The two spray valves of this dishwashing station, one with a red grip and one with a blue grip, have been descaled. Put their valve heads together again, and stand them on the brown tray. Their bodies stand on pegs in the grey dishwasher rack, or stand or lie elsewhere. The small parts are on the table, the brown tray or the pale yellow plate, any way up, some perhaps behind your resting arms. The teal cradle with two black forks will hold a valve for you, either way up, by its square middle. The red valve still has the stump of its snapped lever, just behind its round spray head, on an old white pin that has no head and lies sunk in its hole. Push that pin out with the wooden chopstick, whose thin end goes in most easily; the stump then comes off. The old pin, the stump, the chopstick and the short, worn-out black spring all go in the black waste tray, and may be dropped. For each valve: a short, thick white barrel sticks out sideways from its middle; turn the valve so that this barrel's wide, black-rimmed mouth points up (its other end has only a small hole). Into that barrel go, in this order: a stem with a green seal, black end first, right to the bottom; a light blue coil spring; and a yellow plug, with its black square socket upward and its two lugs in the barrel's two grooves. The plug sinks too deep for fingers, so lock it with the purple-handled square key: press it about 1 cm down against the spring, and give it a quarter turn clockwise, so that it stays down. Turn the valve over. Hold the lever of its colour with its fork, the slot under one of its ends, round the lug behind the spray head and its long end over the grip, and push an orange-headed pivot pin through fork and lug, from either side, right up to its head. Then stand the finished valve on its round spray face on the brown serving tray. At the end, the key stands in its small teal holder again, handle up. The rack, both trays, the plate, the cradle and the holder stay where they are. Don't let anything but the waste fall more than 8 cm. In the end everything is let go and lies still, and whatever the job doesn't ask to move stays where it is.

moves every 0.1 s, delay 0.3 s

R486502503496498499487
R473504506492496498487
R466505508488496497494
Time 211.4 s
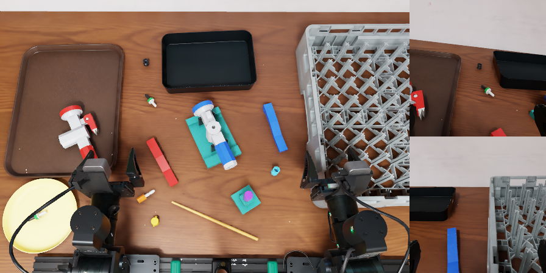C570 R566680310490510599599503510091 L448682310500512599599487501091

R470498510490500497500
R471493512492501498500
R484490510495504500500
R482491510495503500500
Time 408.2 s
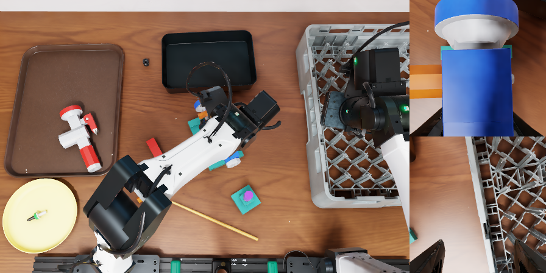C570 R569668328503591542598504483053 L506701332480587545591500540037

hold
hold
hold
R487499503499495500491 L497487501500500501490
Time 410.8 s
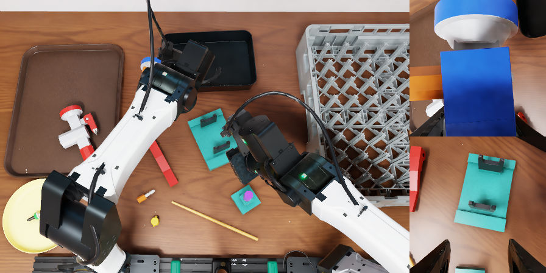C570 R514686309461580545578504562044 L465677345455576546583555491037

R489516475503487500500 L473512499489507513490
R491516475503487500500 L473513499488507513490
R492518474504487501500 L472513499487507513490
R492524469504485500500 L469514501486507513490
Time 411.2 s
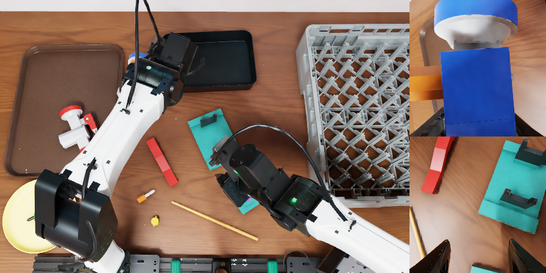C570 R510695301455580540569502572044 L457676348450574545576563481037

R495519475503488500500 L474514500488505512490
R495519475503488501500 L475515501487506512490
R493520474503487502500 L474516502486506512490
R494525469503486501500 L470518503485506513490
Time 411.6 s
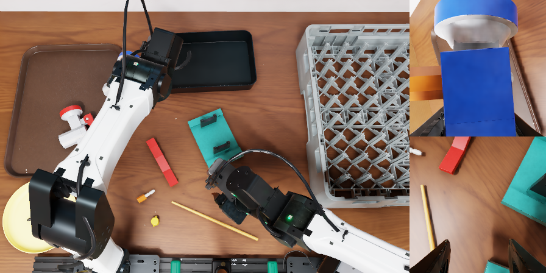C570 R508704291450579535558500582044 L449675349445572542566569470037

R496520475502488501500 L475518503487505511490
R488519480502489503500 L470520505483506513490
R479518483502490505500 L464523507479508515490
R475515489501492504500 L456524510476509517490
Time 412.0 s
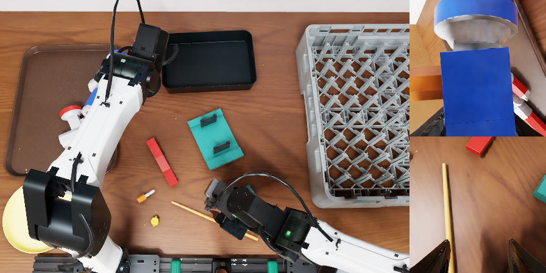C570 R506712283444577531547499588044 L441674350440569541557572462037

R476511497500496503500 L455520511476510518490
R483504501500498503500 L456516512475510518490
R488498500 L457515513475510517490
R489492500500498503500 L456516513474510516490
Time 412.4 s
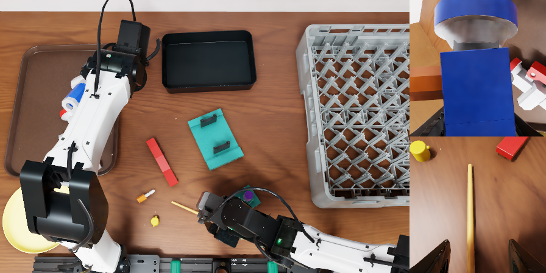C570 R500716280438573529541499591044 L431677352435568534546571447037

R490492500500499503500 L456518512473509515490
R490492500501499503500 L456519512472509514490
R490492501501499503500 L457520512472509514490
R491493501 L455519511473507512490
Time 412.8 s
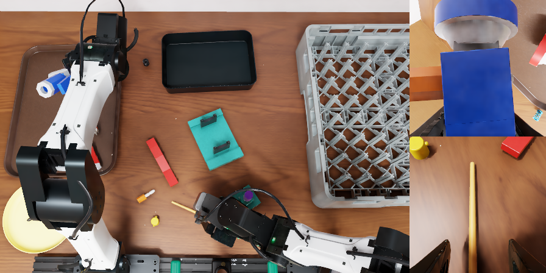C570 R499719280438573528540499592044 L416679356426563525528562427037

R494494501 L454517509474505511490
R497497500 L462515507480504509490
L462515505480503508490
L460516506479502508490
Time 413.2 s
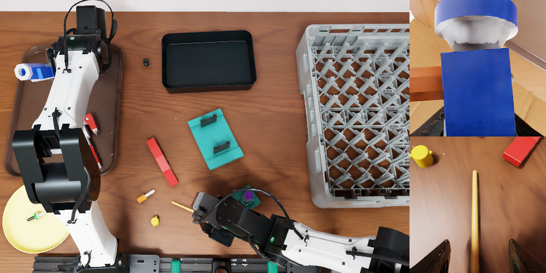C570 R497717280437572528540499592044 L405681359422559518517548414037

L463517506481501507490
L461524503478501506490
L460529503475502506490
L469528502479502505490
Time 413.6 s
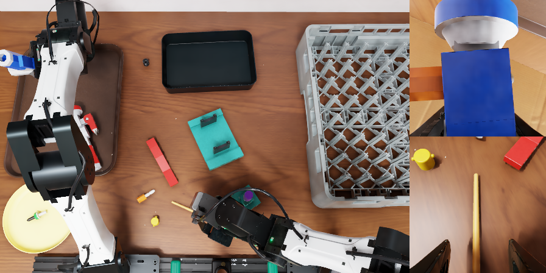C570 R496717280436572528539499592044 L391681362417555511511534407037

L479536500479503503490
L487539502482503502490
L490539505484503502490
L491538503486502502490
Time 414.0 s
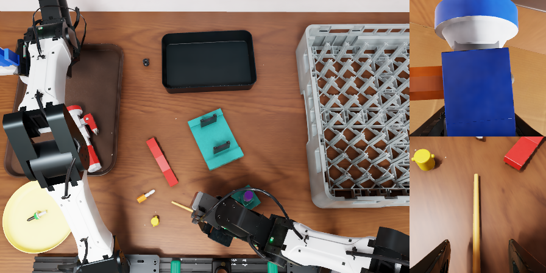C570 R496717280436572528540500592044 L382684363415552504508519402037

L494534501489502502490
L496529499492501501490
L498527497493500501490
L500530494492499500490
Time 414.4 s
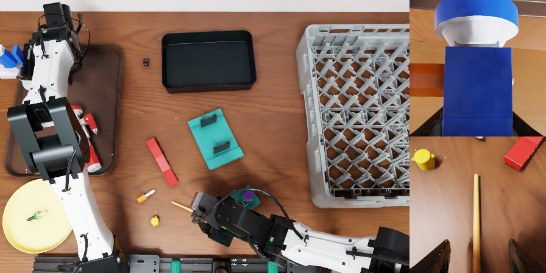C570 R496717280436572528540500592044 L381692365414551501503507400037

L501533494492499500490
L502536495492500500490
L503537494493500500490
L502535493492500500490
